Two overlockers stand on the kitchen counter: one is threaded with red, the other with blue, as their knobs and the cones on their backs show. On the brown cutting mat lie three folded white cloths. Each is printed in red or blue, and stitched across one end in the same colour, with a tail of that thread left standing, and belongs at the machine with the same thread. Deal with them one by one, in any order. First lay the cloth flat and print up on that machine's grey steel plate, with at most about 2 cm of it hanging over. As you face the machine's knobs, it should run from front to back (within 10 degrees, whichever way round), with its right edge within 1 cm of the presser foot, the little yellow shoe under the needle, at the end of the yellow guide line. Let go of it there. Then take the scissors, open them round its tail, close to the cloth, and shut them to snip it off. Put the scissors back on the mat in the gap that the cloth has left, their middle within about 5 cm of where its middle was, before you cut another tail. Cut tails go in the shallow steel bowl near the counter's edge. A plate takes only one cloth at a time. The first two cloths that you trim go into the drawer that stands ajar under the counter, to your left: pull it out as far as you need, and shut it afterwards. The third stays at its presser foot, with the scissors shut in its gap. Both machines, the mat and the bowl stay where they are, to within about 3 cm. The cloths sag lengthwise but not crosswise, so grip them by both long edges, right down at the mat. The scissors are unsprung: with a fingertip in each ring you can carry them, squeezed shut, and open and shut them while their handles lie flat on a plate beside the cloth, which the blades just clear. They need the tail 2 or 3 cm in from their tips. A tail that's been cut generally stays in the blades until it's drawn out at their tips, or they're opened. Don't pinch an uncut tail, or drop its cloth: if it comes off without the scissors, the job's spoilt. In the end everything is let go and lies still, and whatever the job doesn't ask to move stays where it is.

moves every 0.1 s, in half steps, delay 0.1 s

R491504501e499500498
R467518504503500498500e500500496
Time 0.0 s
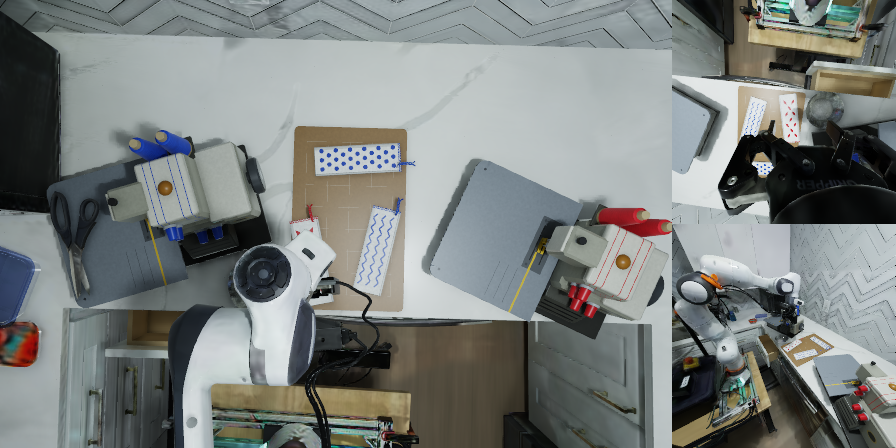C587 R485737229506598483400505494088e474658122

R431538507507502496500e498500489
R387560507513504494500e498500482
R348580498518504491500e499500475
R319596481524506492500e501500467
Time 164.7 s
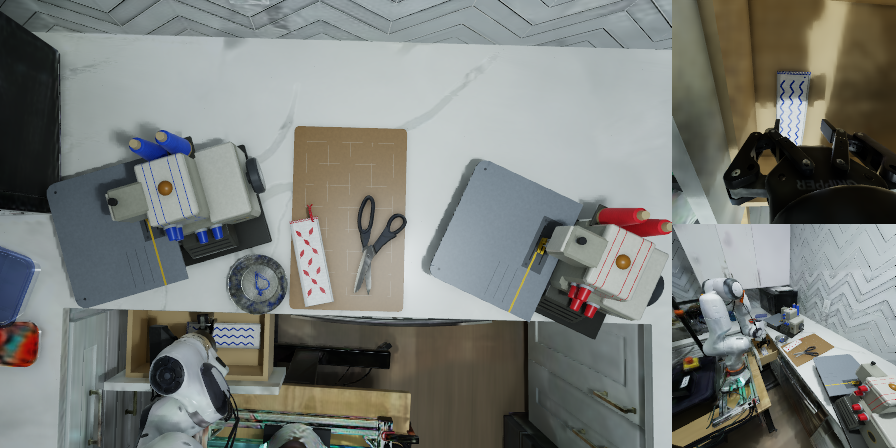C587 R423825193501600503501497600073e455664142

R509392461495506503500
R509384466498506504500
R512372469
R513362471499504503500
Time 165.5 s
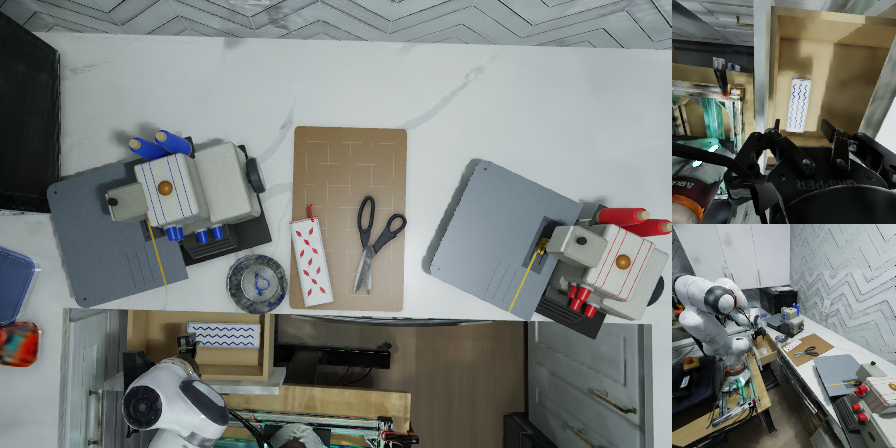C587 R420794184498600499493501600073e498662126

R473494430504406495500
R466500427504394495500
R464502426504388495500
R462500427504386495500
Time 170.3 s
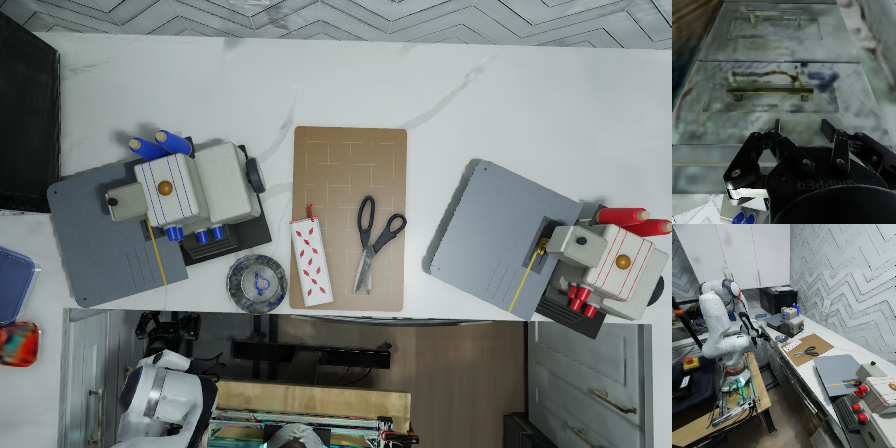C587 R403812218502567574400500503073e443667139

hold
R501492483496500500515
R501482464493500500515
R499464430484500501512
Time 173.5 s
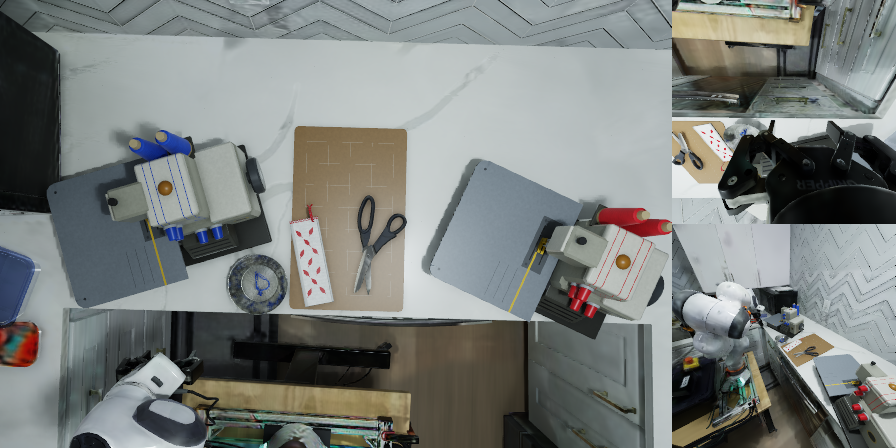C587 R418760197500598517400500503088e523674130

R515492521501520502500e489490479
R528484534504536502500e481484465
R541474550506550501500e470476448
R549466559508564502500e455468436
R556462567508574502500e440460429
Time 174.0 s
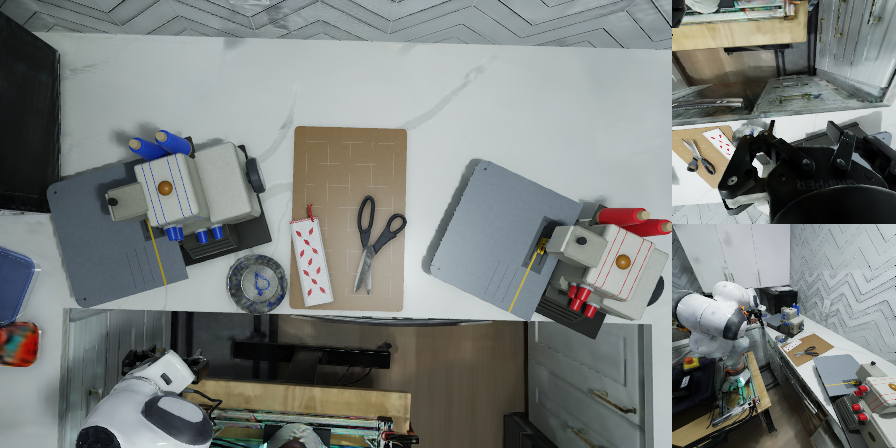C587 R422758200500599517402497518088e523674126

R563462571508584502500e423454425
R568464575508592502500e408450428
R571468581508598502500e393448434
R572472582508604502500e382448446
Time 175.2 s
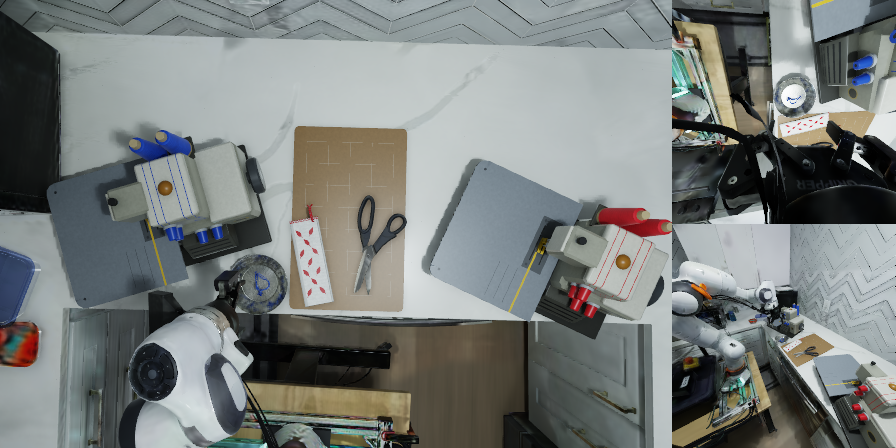C587 R457747224514598511510487599088e486661105

R580534580505610511500e416484580
R578538576503606512500e431488585
R578538572501602513500e445492590
R574540570502596515500e460496591
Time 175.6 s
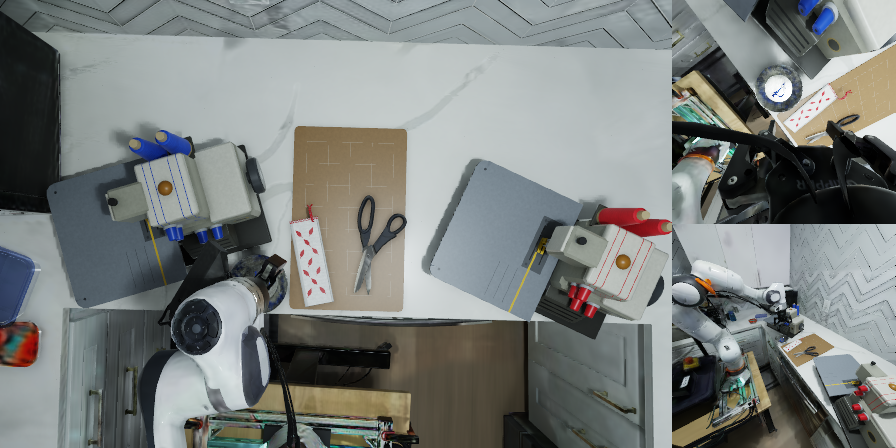C587 R469751232513599505559489580088e475659112

R572538566502590515500e474498587
R568536561502582515500e485500582
R563534555503574512500e495502576
R556530552503566512500e502502567
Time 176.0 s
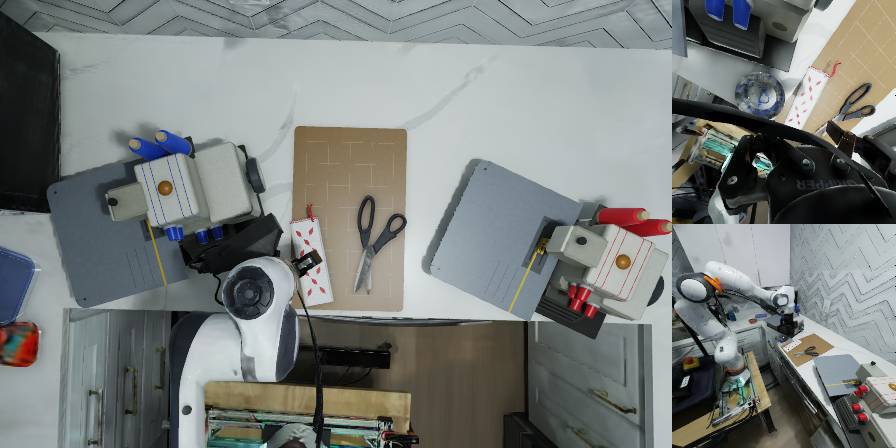C587 R480755237506600500588494548088e470658121

R546528547502556511500e506502560
R535522542503544508500e507502550
R527518535503532505500e508502540
R517514532503522505500e507502531
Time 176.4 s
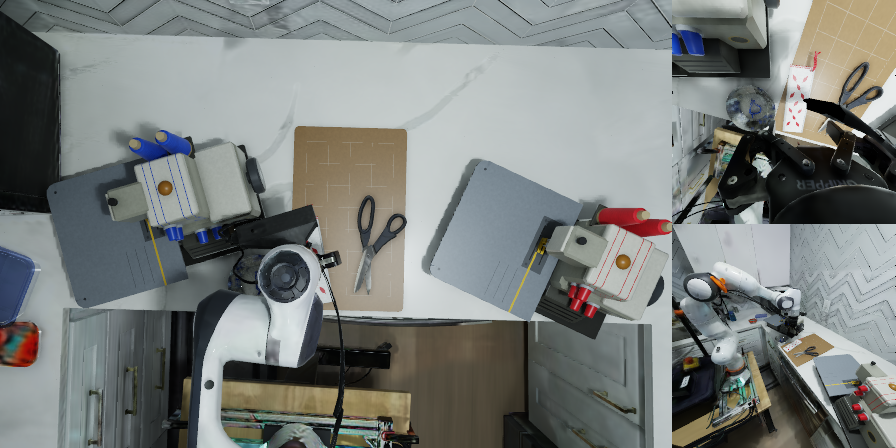C587 R486758240502600498597499526088e469659127

R510510527504516502500
R509510525504512502500
R509510523503510501500
R509510523503508501500
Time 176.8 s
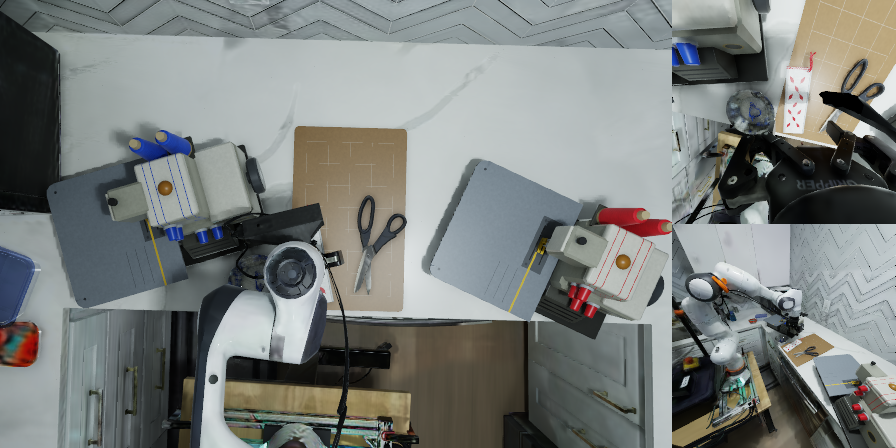C587 R486758241501600498598500521088e470659128

R510510520503506501500
R507508515
R503504508
hold
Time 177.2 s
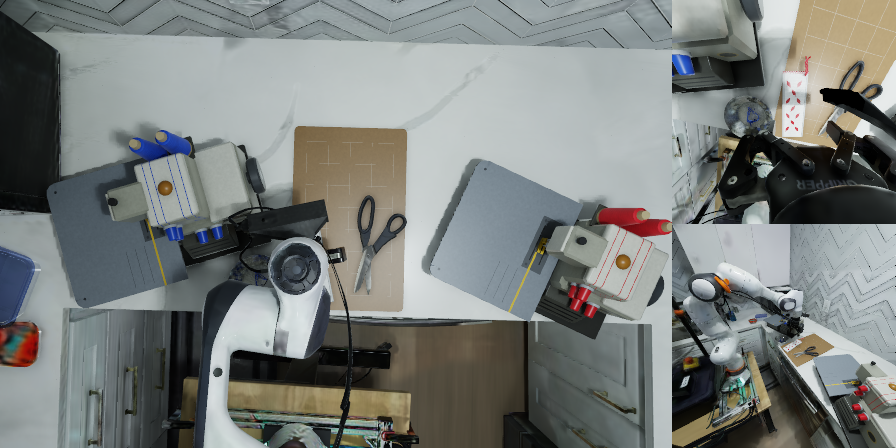C587 R487759244500600500598500518088e470659130

hold
R499496498
R501498497
R500498496
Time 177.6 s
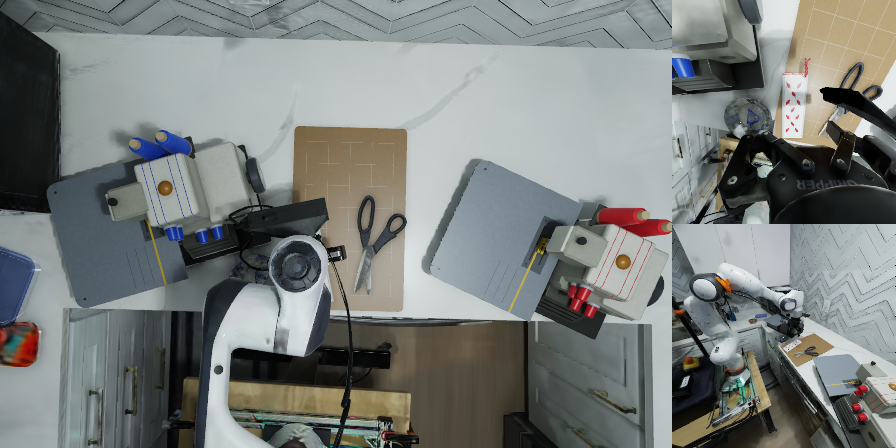C587 R487759245500600500598500518088e470659131

R500498496
R500498496
R500498496
R500498496
R500498496
R500520496
R501542494
R500576496
R500602496
R498614497
R499616498
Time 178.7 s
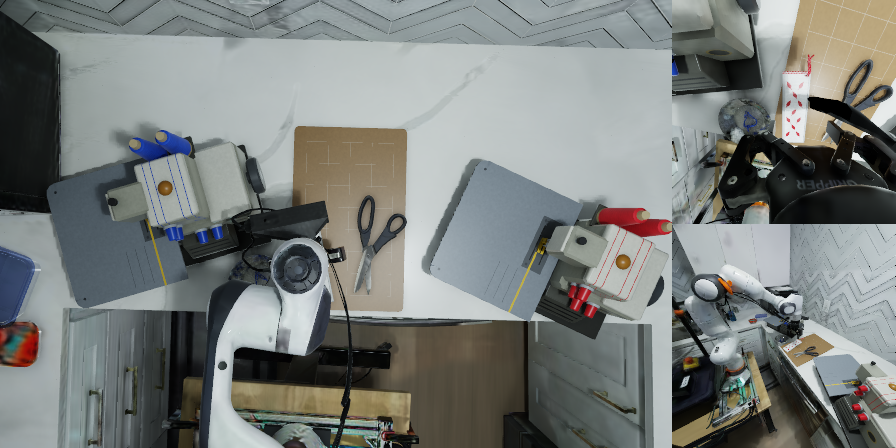C587 R487767244500600500598500518088e471659133

R503600501
R504586502
R507564503
R507548503
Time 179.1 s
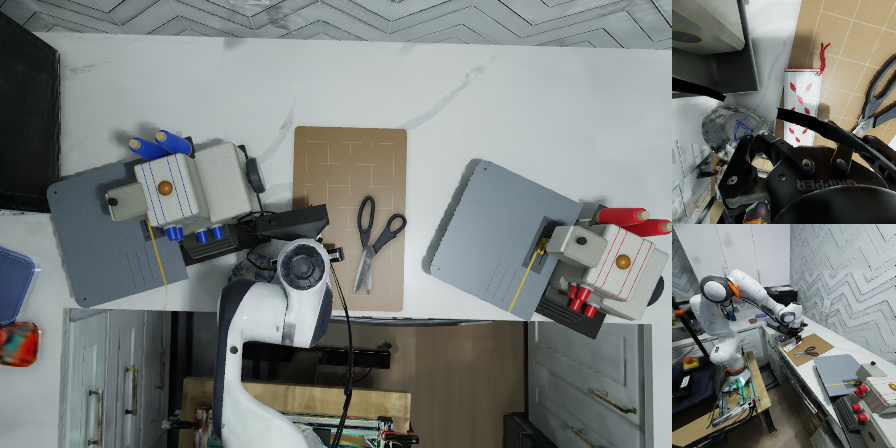C587 R486781244498600500598502517088e474660138

R506538501
R507532500500498496500
R507524500499498494500
R507520500499498494500
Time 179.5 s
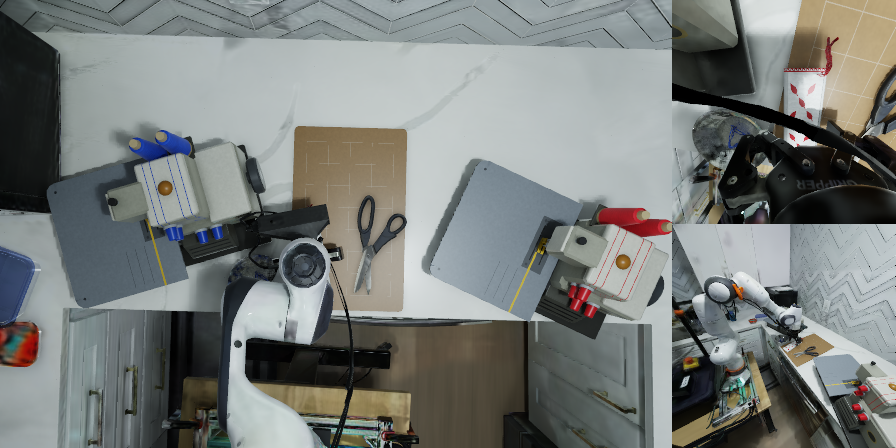C587 R486785244498600500599502517088e475661141

R507514500499498494500
R507512500501498494500
R507512500501498494500
R507512500500496496500
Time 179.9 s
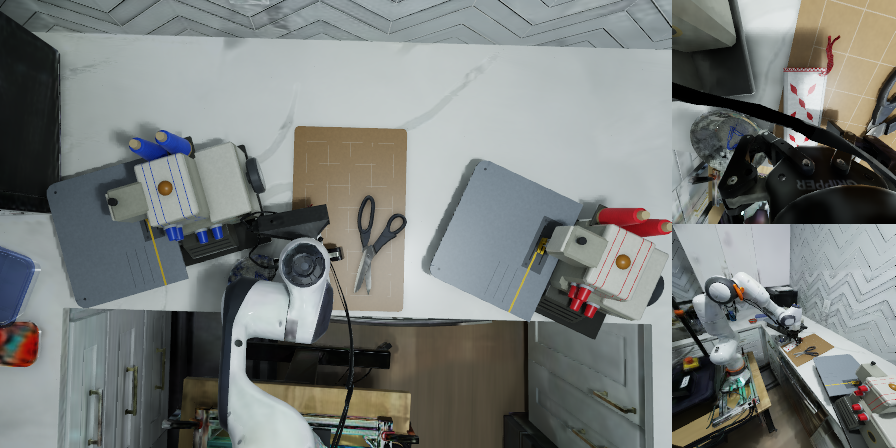C587 R487786244498600500599502517088e476661141

R504512500
R503508501
R501506502
hold
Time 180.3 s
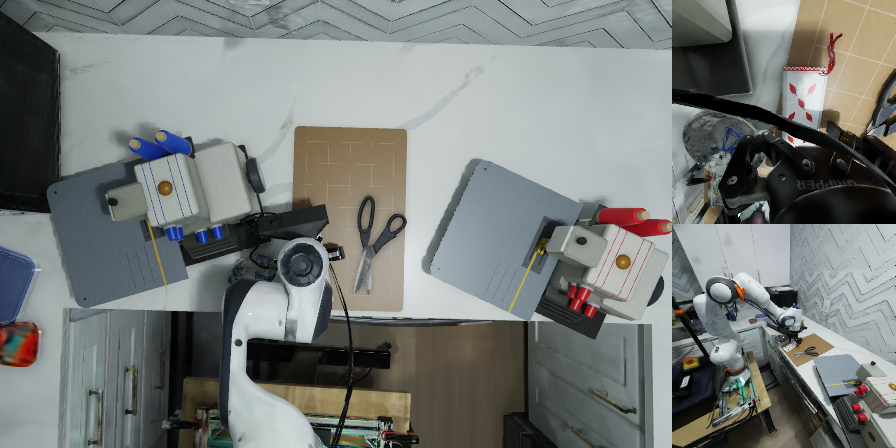C587 R487787244500600500598500518088e476661142

hold
hold
hold
R500496500500500500460
R500496500500500500460
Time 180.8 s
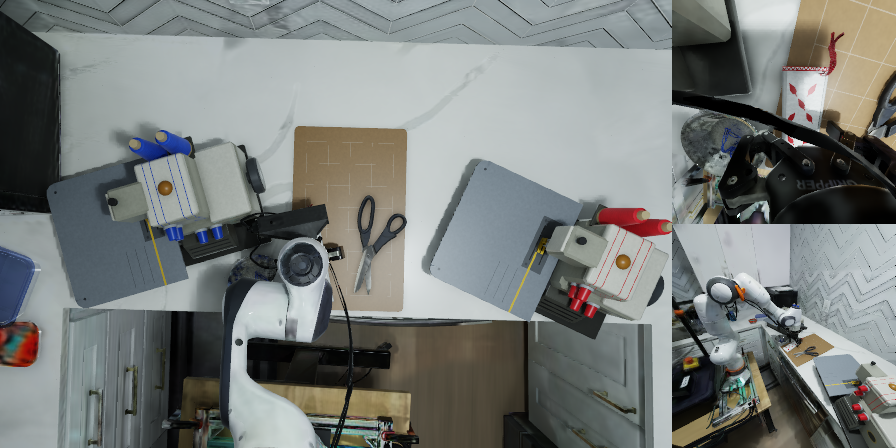C587 R487788244500600500598500518087e476661142

R500496500500500500460
R500496500500500500460
R500496500500500500460
R500496500500500500460
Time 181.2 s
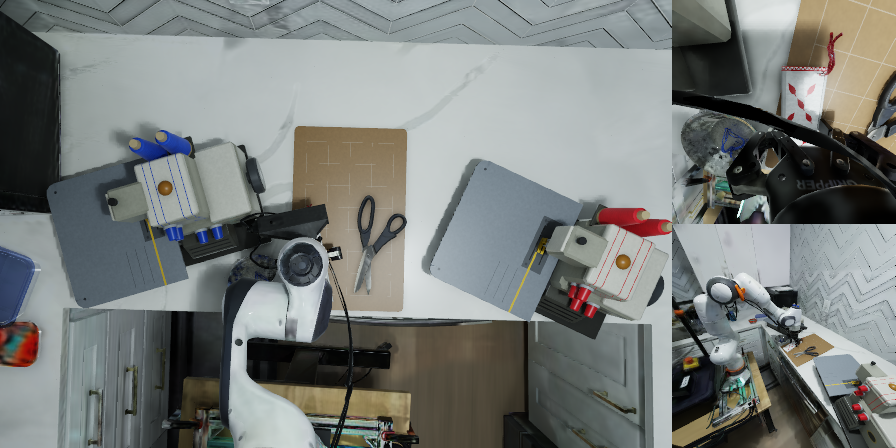C587 R487788244500600500598500519065e476661142

R500472500500500500460
R500450500500498500490
R502412499500492500490
R502380492498488501490
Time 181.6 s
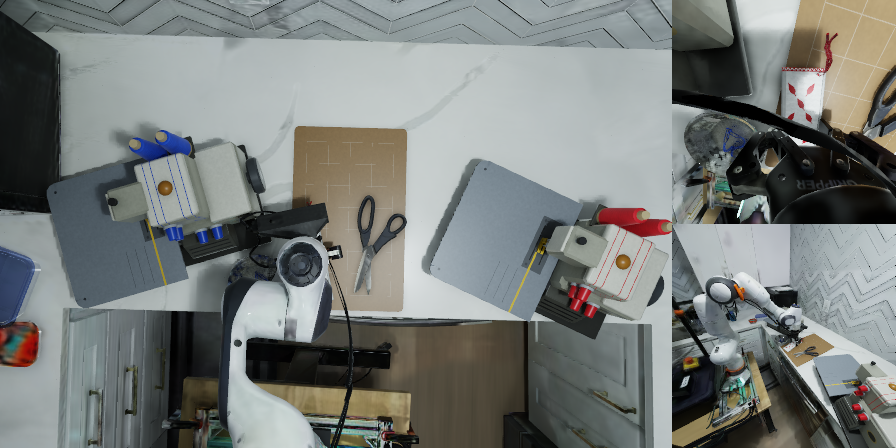C587 R487785245501600501598499519065e475661141

R518362487498474501490
R531356481498462504490
R559374478497444507490
R583396474495430508490
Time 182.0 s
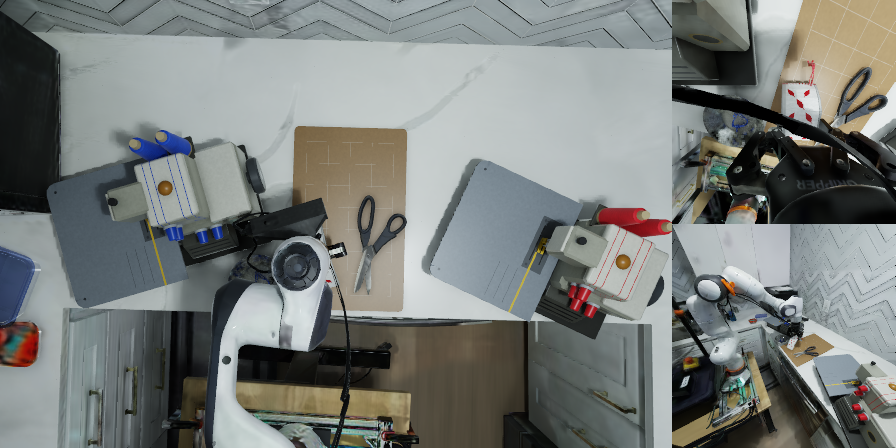C587 R491766245504600501595496530065e472659133

R604412473496416509490
R614422472495406510490
R620424473494400509490
R621422475495398508490
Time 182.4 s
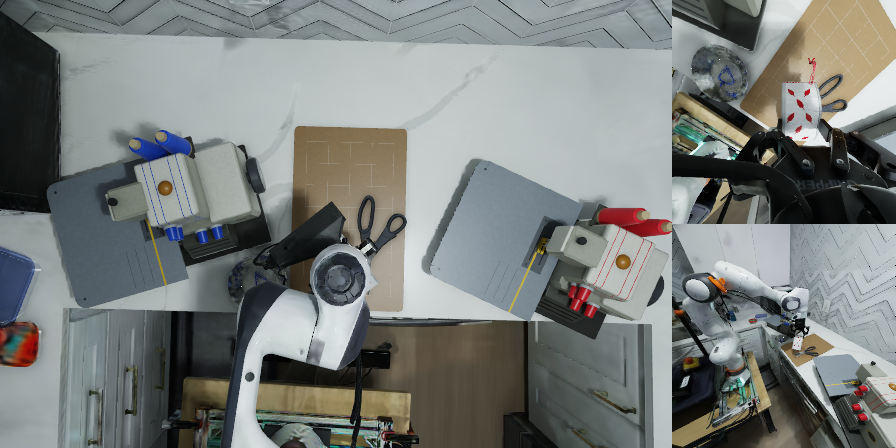C587 R508752241504600501576496565065e472659129

R623426478495396508490
R627432480496394505490
R633446486495392503490
R636460491493392504490
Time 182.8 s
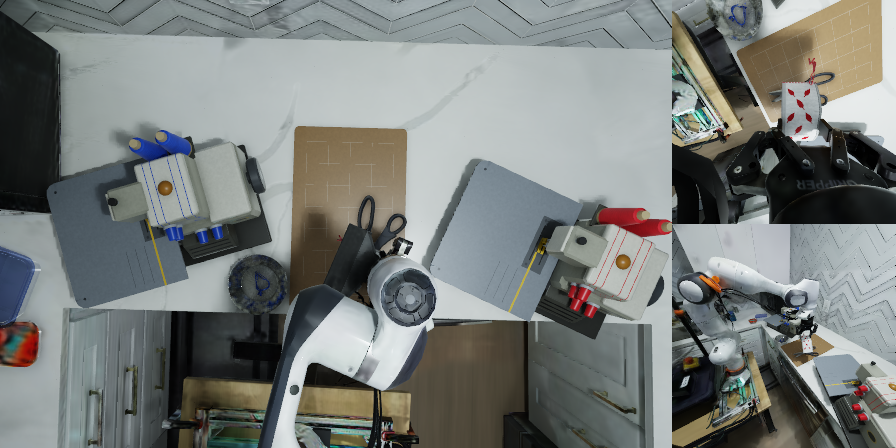C587 R528741238502600503535496593065e475659129

R641480500492390503490
R644494505490390504490
R648512512490390504490
R649524516490390504490
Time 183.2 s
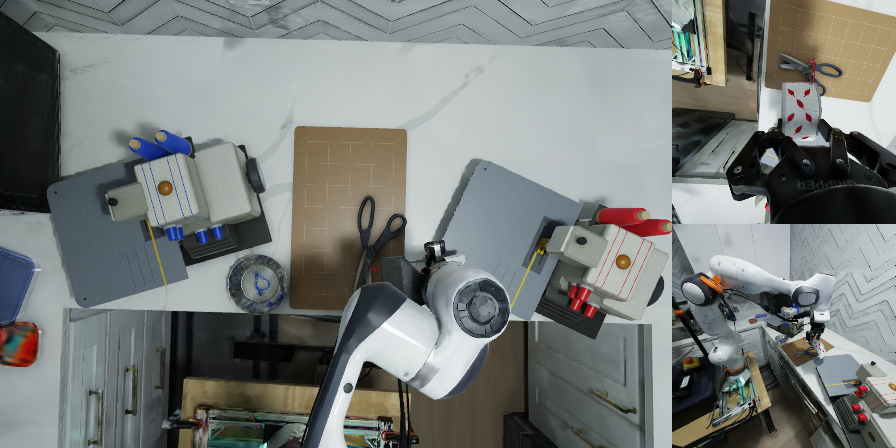C587 R548736237502600503483497599065e482660134

R646532520492394503490
R643536522493396504490
R629534521493406504490
R615532523494416506490
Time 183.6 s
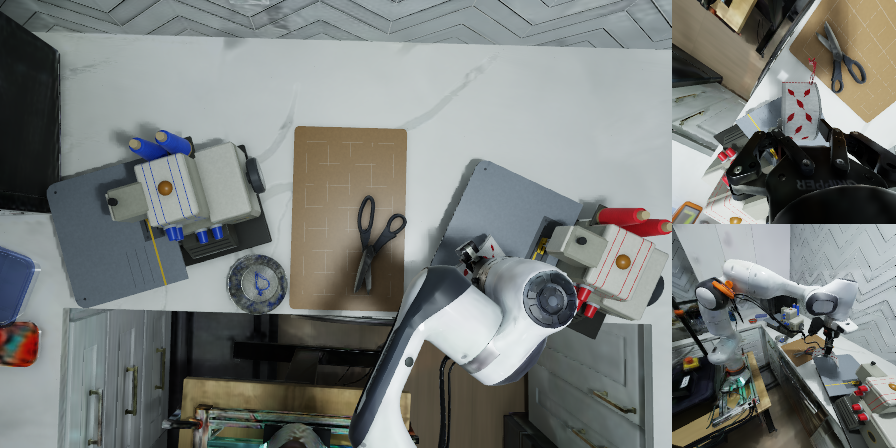C587 R570740238502600502437500578065e491663144

R593524520496430505490
R574520520497440507490
R551512518497456507490
R533506515499466506490
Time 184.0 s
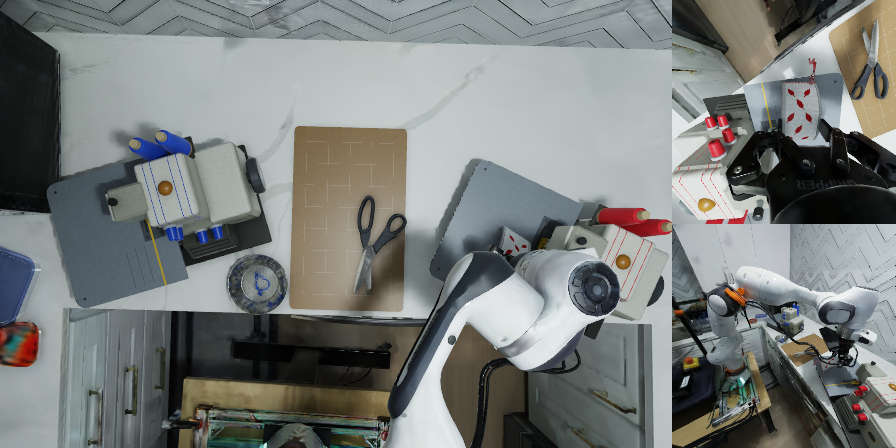C587 R585744239503600501416502554065e500668151

R517502513499478506490
R505500508500484507490
R499500506500490507490
R496502505500492507490
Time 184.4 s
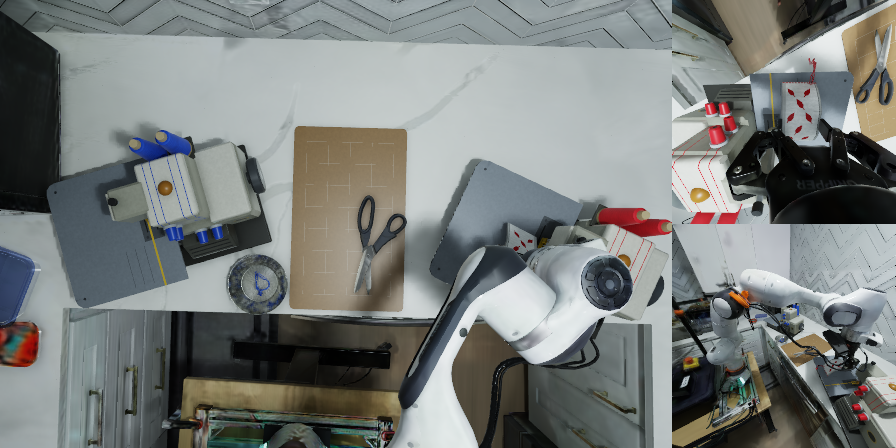C587 R588745240503600500411502546065e503670154

R496502505500492507490
R496502505500492507490
R498502504500494507490
R500502504
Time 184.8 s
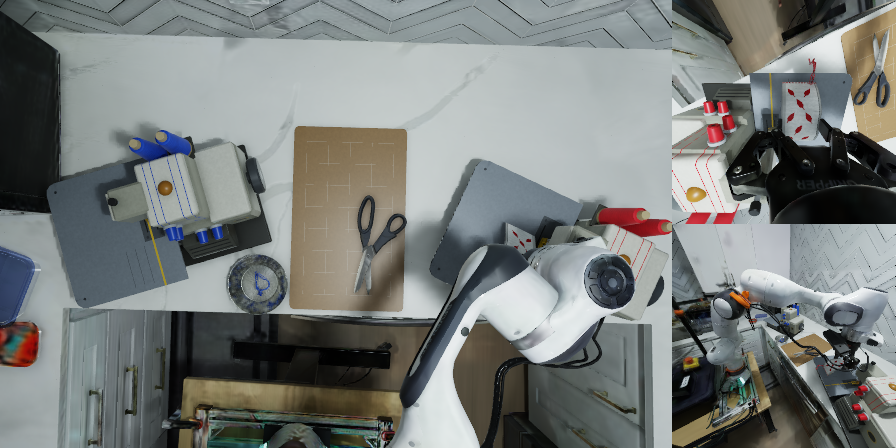C587 R588745241501600500410501544065e503671154

hold
hold
hold
hold
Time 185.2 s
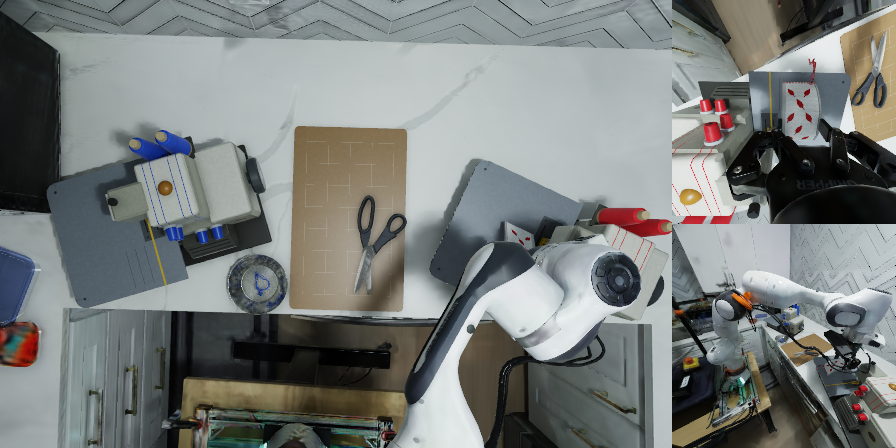C587 R588745241499600500410499543065e504672155

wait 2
R506522501
R515546505
R523572507
R532590510501498497490
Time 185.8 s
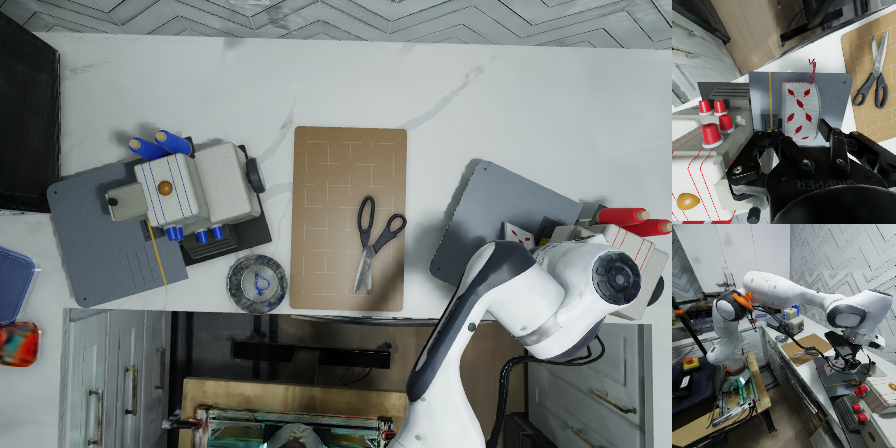C587 R589747241498600499410499543065e505673156

R532596510
R528592506
R520572502
R512552500
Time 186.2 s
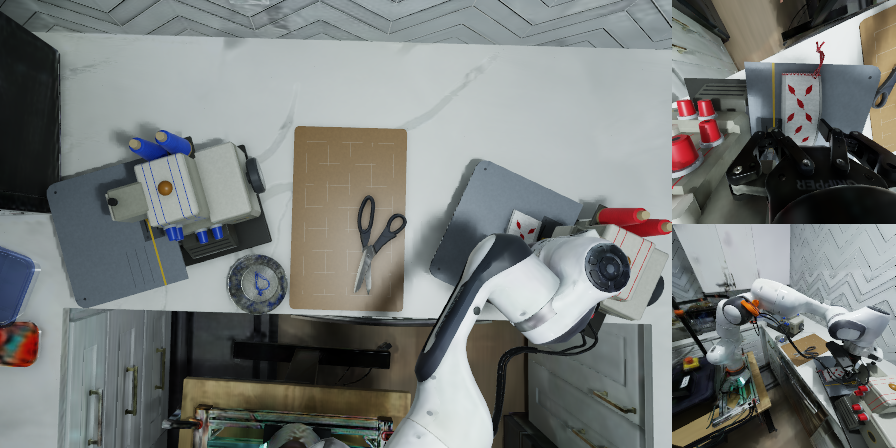C587 R593761242498600498409499542065e509676160

R506528499505500497490
R502514499505500497490
R500506500505500497490
R500504500505500497490
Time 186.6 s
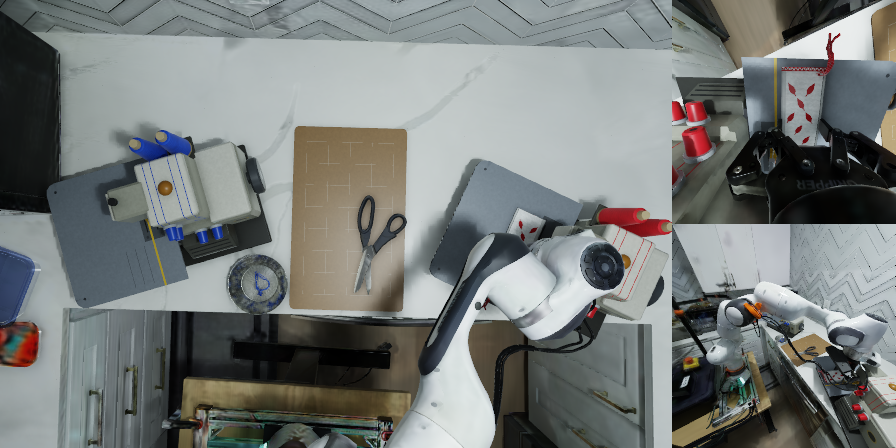C587 R594765242498600498409499543065e510677161

R500504500505500497490
R498504497
R495500496
R492500495
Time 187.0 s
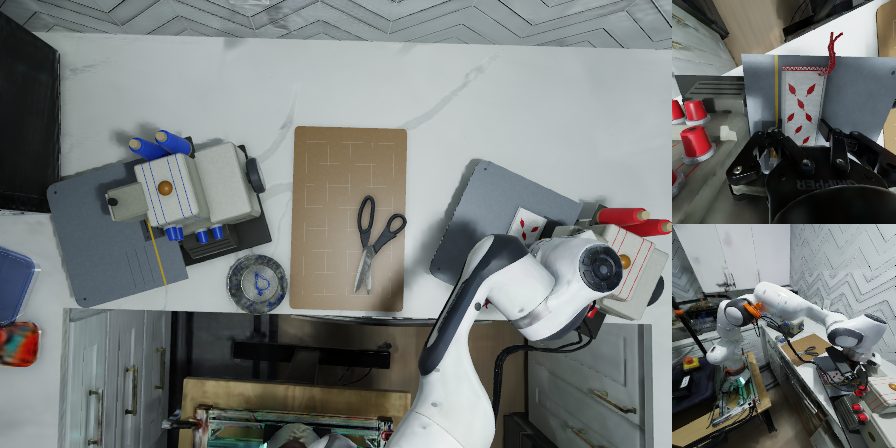C587 R595766243499600500410500543065e510677160

R493500497
R493500497
R497500499
hold
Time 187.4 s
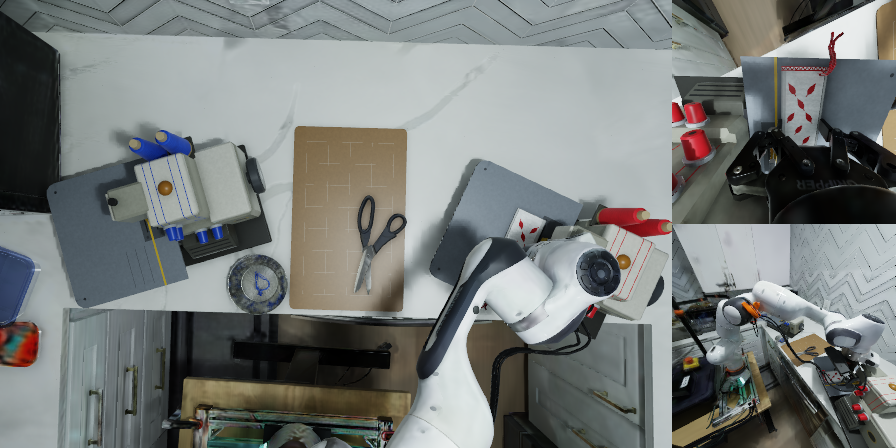C587 R594766242500600500410499543065e509676159

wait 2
R501492502
R501486502
R504484500
R508484497
R508488495
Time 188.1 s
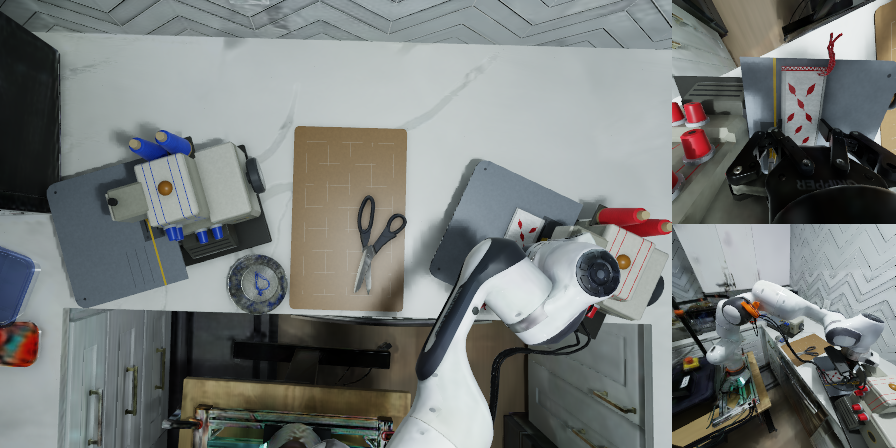C587 R594765242500600501409499542065e509676159

R507492496
R506498499
R504502500
R503506501
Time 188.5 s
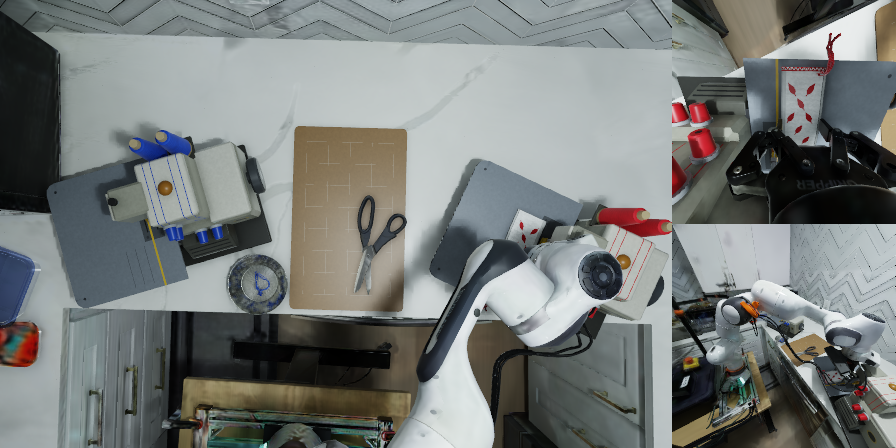C587 R594764242500600501410499543065e509676159

R503508501
R503508501
R506506501
R506504501
R506504501
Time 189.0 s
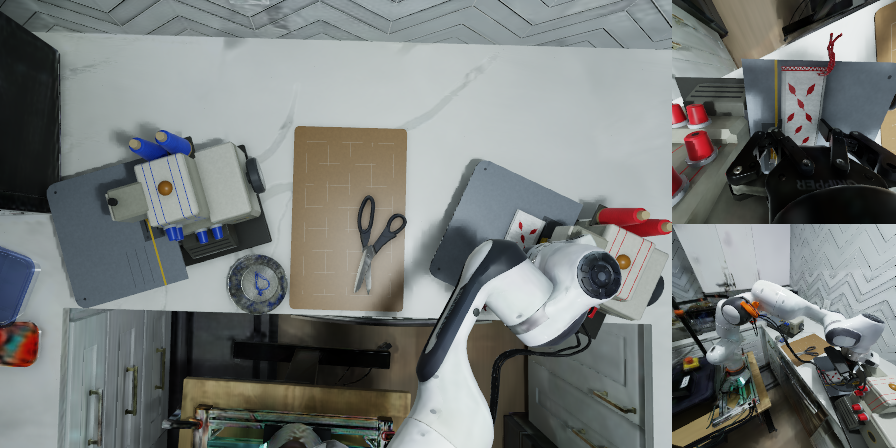C587 R594765242499600501410499543065e509676159

R507504503
R507504503
R507502503
R507500503
R507500503
R507500503
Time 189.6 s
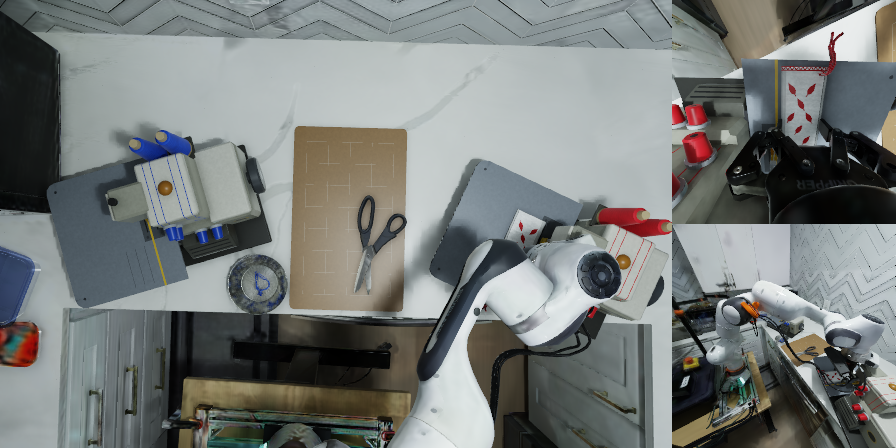C587 R594766242499600500410499543065e509676159

R504500502
hold
hold
hold
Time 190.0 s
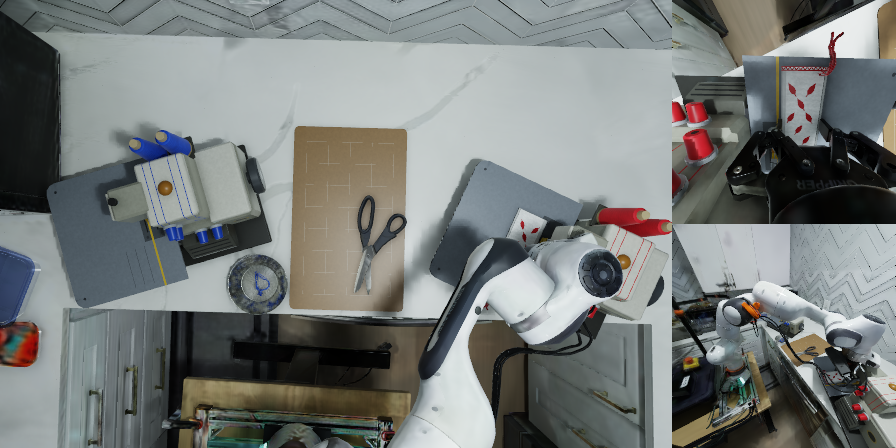C587 R595766242500600501410499543065e510676159

hold
R498500497
R498500497
R498500497
R498500497
hold
R498500497500500500514
R499498498500500500513
R499498498500500500513
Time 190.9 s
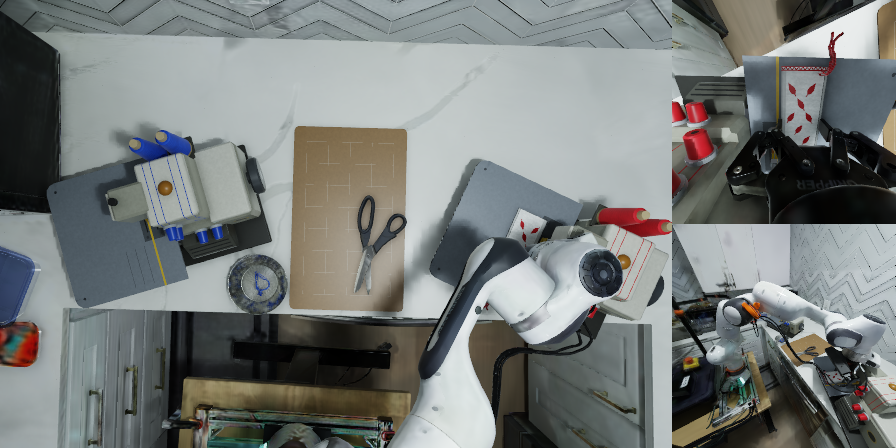C587 R595766242499600500409499543069e510676159

R499498498500500500506
R502472499
R502448499
R492418503
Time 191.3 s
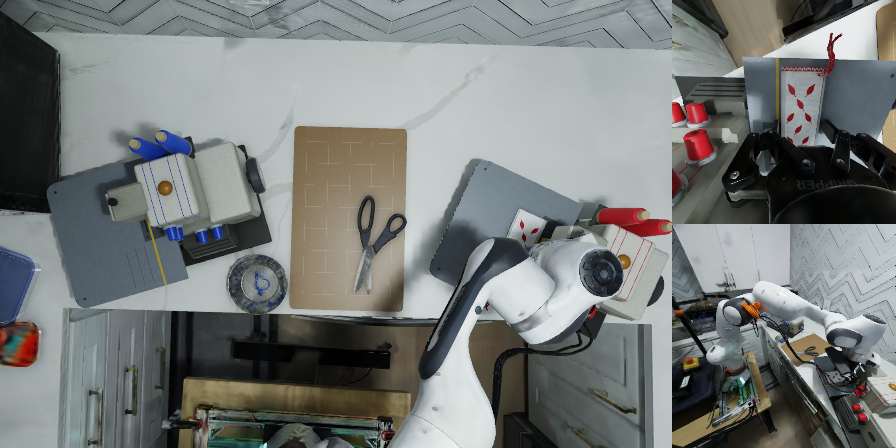C587 R594765242499600500409499542078e509676159

R484398505
R453414515
R426436525501498497500
R386472540
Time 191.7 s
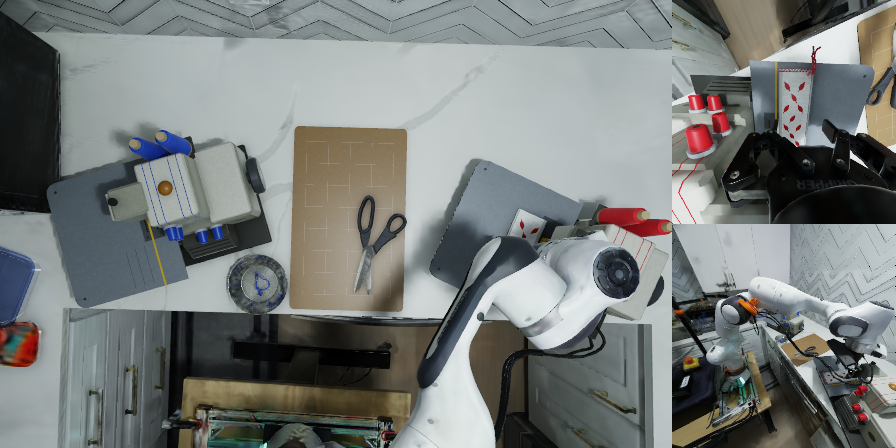C587 R592753243499600500409499541077e508675158

R352500550
R327524551499502498500
R319534549501500497500
R321544545
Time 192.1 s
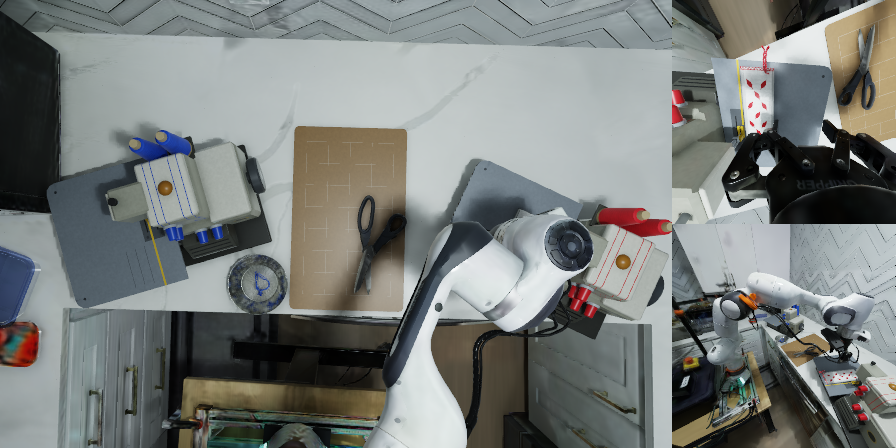C587 R572752252498600499408498538077e501672158

R326552542504500495500
R333562538504502495500
R338568535504502495500
R360574528504502495500
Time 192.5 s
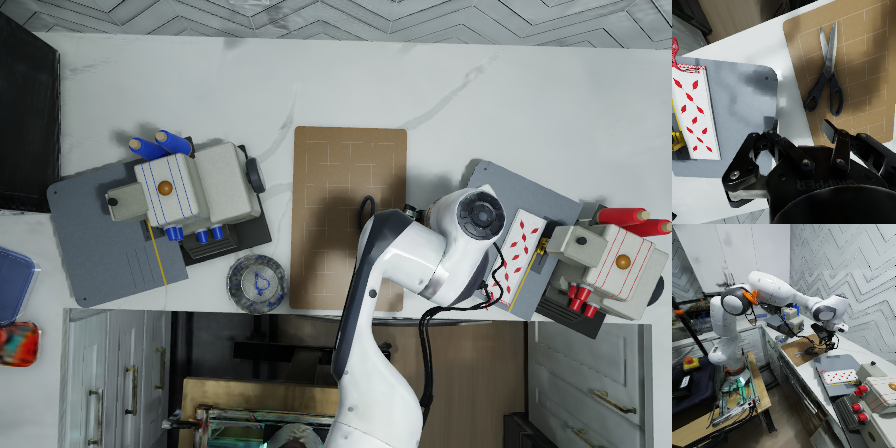C587 R546761261497600498406498535077e494669157

R379576521504502495500
R417580511504502495500
R451584504504504495500
R479572501505506497500
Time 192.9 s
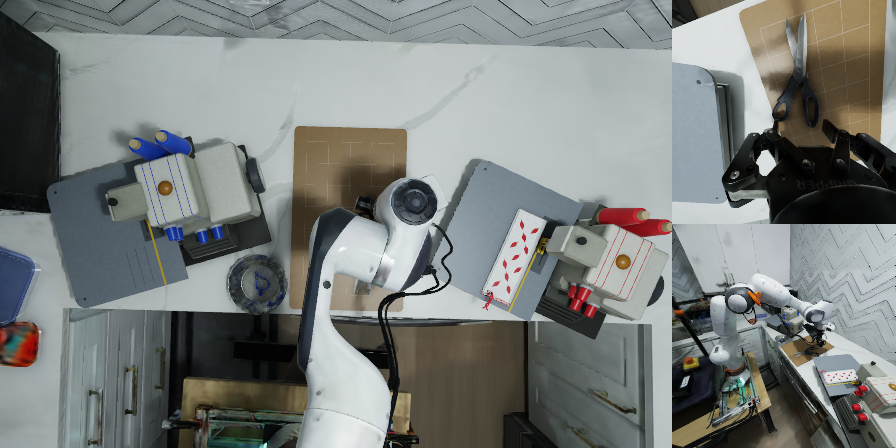C587 R527772266498600498406499533077e491669159

R494558501505508497500
R498536501505508497500
R499516503505506497500
R499506503505506497500
